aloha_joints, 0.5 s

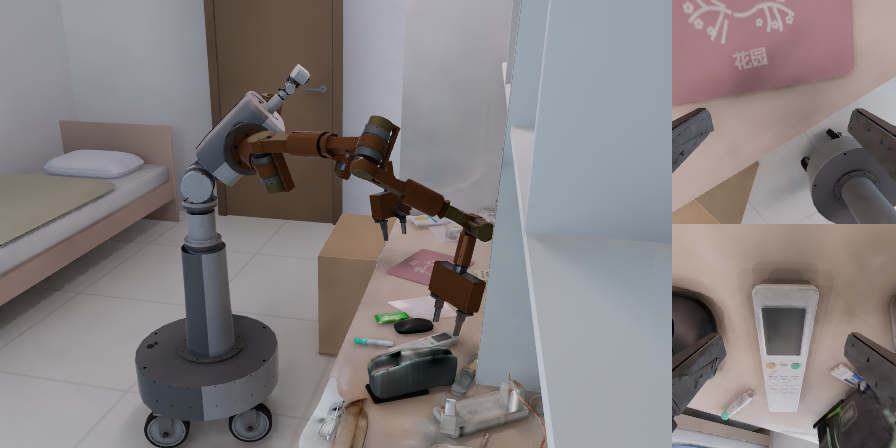R joints 66 24 -56 -62 112 73 -18, 716 -727 55, -19 -8 -98, 39 -92 0, 74. L joints -35 108 -16 -52 -62 88 -32, 687 -180 105, 12 -18 -98, -80 -60 1, 84. Base. Camera 266 -2120 861, 10 93 -34, 99 -11 0
[-0.604, 1.890, -0.278, -0.912, -1.080, 1.528, -0.555, 1.00, 1.155, 0.419, -0.969, -1.087, 1.963, 1.271, -0.310, 0.88, 0.000, 0.000, 0.000]

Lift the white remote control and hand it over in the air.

[-0.604, 1.890, -0.278, -0.912, -1.080, 1.528, -0.555, 1.00, 1.132, 0.395, -0.978, -1.119, 1.949, 1.222, -0.297, 0.86, 0.000, 0.000, 0.000]
